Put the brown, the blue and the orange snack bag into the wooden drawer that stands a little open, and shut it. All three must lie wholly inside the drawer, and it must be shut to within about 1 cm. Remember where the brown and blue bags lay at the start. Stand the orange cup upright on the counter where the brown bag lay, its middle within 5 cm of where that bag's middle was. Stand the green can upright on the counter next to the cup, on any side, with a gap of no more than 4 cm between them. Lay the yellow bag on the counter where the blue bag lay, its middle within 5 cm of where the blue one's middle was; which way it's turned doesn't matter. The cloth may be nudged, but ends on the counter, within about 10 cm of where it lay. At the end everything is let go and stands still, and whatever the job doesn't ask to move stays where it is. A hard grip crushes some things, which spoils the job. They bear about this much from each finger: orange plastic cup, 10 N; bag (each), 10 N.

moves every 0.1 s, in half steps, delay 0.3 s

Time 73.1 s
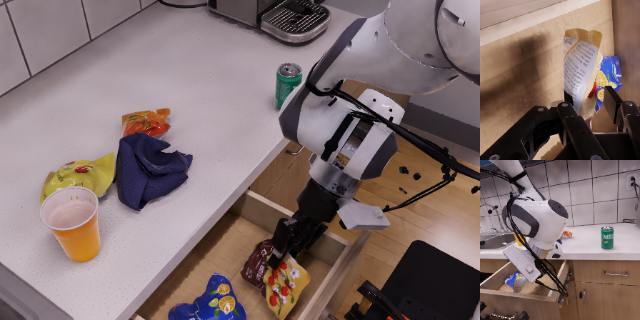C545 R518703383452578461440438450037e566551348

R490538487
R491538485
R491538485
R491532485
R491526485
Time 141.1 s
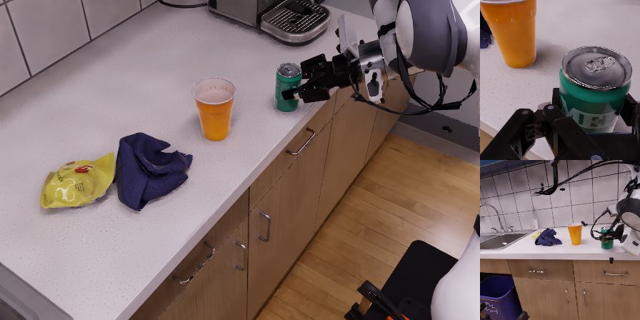C545 R524678486408538507508501600058e575578387

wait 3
R501486498
R501472498
R501456498
R501440498
R501442496
R501452493
R503468490
R504480485
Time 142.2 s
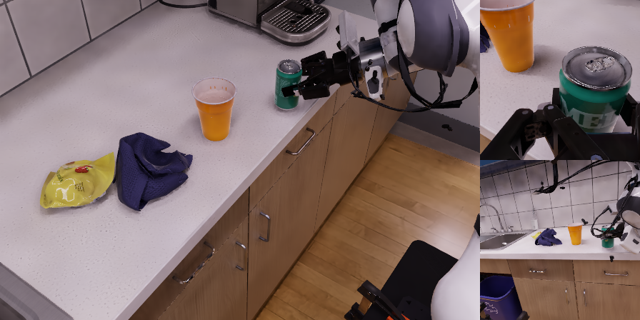C545 R524675487408538508509501600058e576578387

R503484484
R503484487
R503486487
R502490488
R500496490
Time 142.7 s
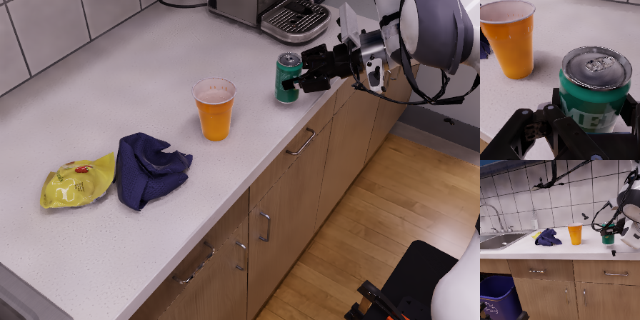C545 R524672487408538508509500600058e576576385

R498500493
R497502497
hold
hold
hold
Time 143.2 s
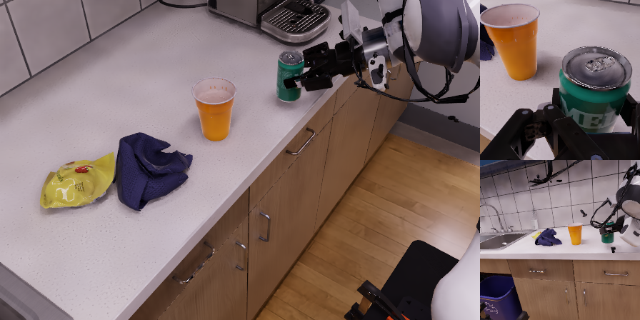C545 R525670485408539507508501600058e576574384

hold
R499502504
R499502504
R499502504
R499502504
R499502504
R479502481502494501490
R459502459502488501490
R449504446502486501490
R441508429501484498490
